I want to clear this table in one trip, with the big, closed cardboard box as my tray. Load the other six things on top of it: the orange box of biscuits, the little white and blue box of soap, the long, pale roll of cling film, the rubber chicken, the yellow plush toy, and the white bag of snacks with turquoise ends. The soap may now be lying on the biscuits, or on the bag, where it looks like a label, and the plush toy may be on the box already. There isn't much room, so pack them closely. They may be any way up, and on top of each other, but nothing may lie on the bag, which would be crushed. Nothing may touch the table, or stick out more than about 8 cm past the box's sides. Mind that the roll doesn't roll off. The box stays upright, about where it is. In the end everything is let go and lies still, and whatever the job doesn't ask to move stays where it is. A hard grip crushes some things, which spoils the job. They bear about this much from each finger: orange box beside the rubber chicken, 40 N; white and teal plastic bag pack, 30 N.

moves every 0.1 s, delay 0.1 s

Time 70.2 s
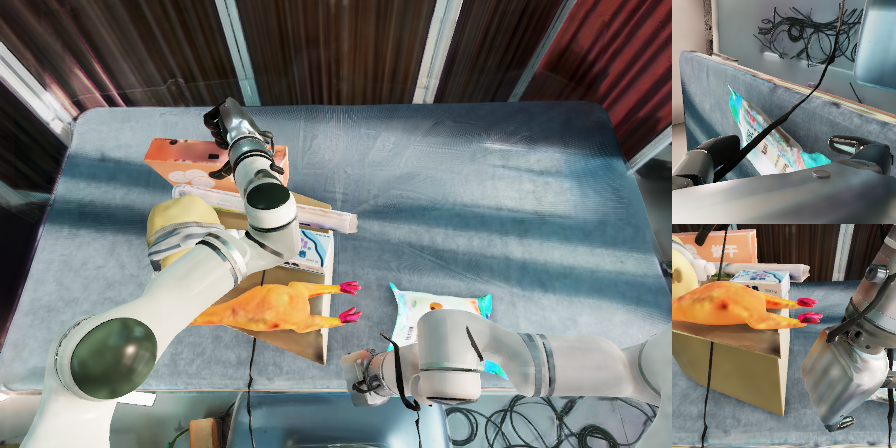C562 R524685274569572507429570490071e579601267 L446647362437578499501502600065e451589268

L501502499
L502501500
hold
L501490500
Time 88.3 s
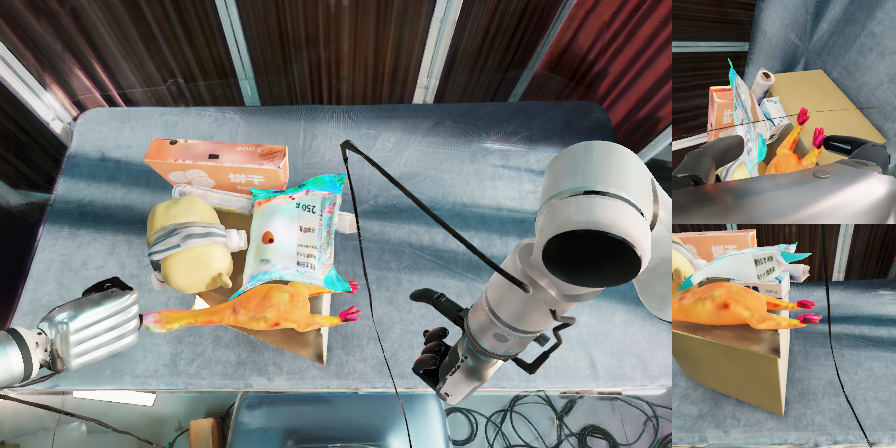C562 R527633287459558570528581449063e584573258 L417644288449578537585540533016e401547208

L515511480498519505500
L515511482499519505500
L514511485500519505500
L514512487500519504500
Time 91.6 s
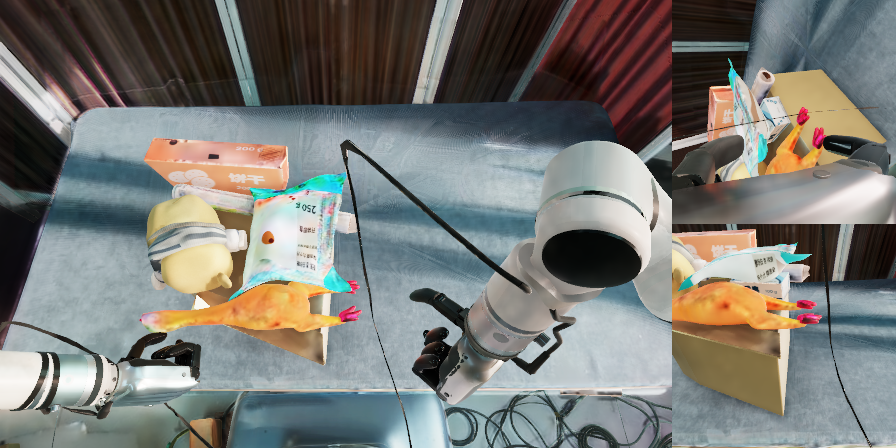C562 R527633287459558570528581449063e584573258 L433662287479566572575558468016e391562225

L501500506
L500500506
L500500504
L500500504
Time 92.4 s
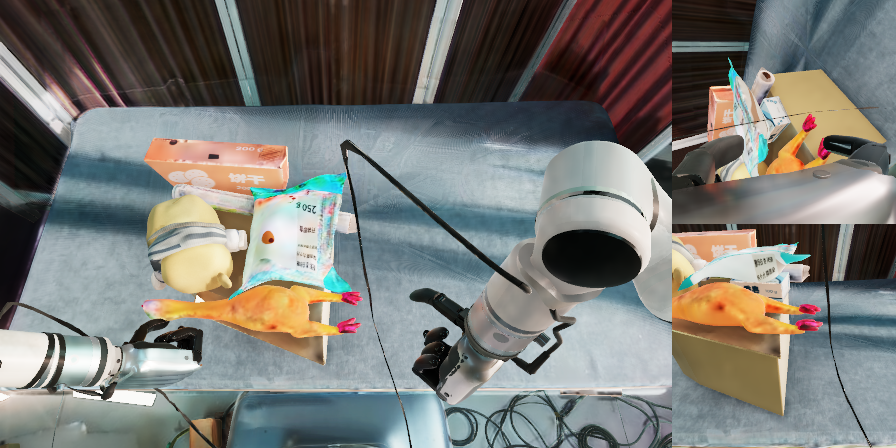C562 R527633287459558570528581449064e584573258 L433662292480566572575558468016e391563228

hold
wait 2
L498493489
L495487480
L486475478500500500540
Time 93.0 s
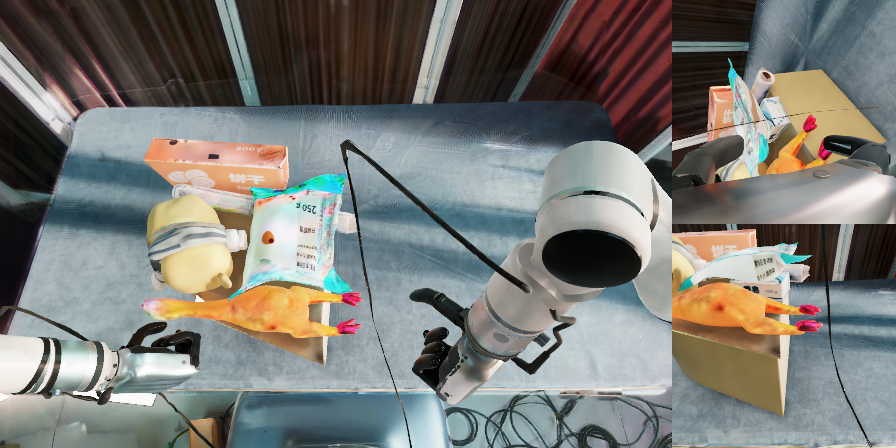C562 R527633287459558570528581449064e584573258 L432660288480566572575558467016e392560224

L477466480500500500540
L473463486500499500524
L471465492500499500510
L480475497500500499506
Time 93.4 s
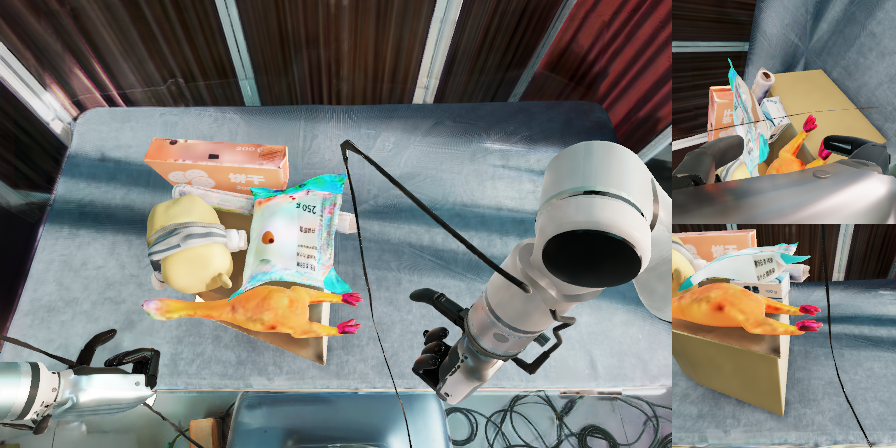C562 R527633287459558570528581449064e584573258 L421646282479566572575558468052e394554215

L489485498
L497493499
L499497500
hold
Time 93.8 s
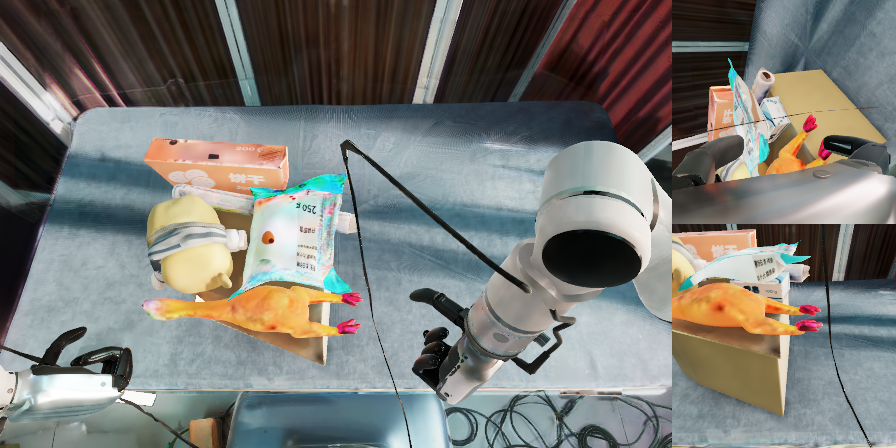C562 R527633287459558570528581449064e584573258 L418642281480567571575557467053e395552212

hold
hold
hold
hold
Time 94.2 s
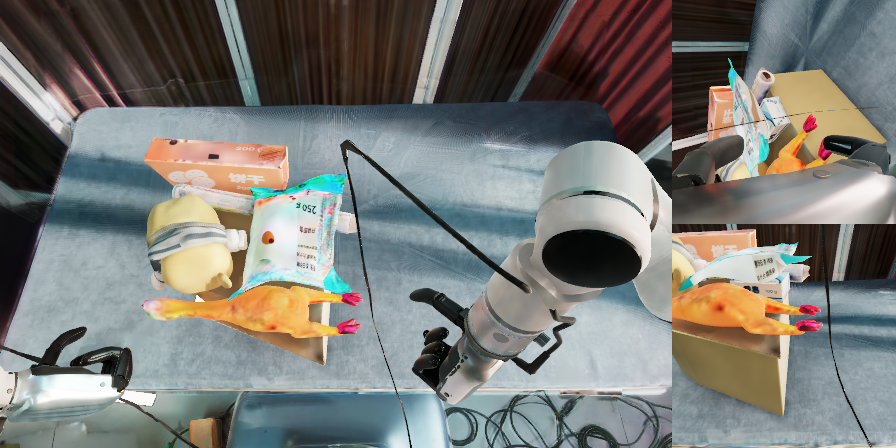C562 R527633287459558570528581449064e584573258 L418642281480567572575557467053e395552212

hold
hold
hold
hold
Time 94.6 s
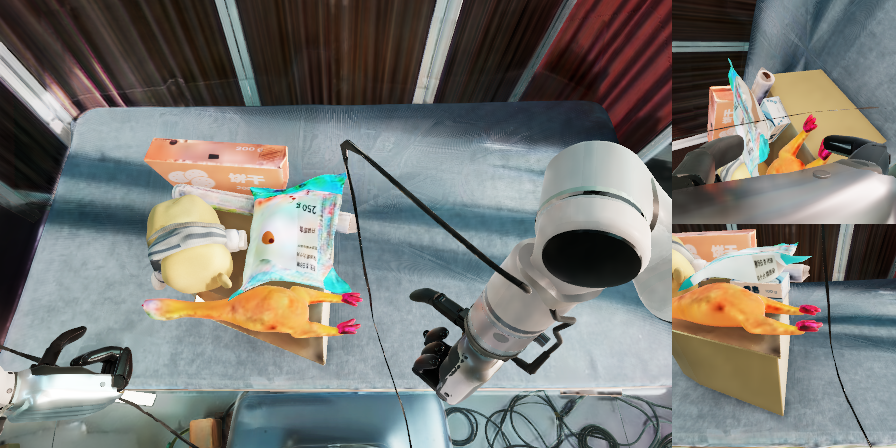C562 R527633287459558570528581449064e584573258 L418642281480567572575557467053e395552212

hold
hold
hold
hold
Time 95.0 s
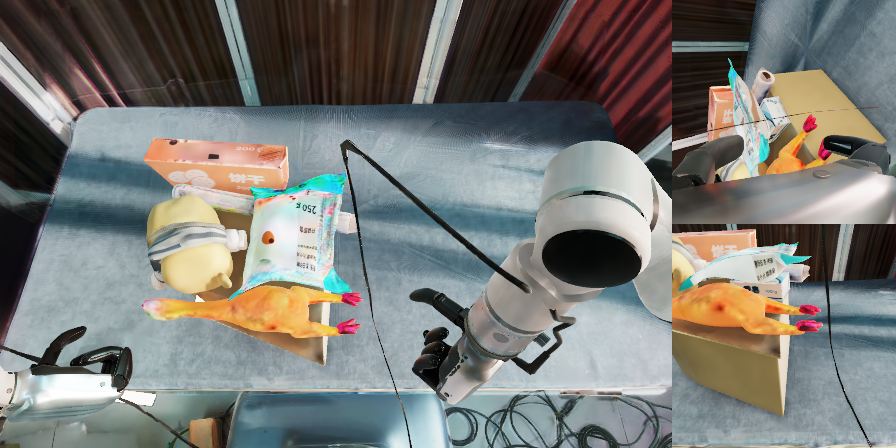C562 R527633287459558570528581449064e584573258 L418642281480567572575557467053e395552212

hold
hold
hold
hold
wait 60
done
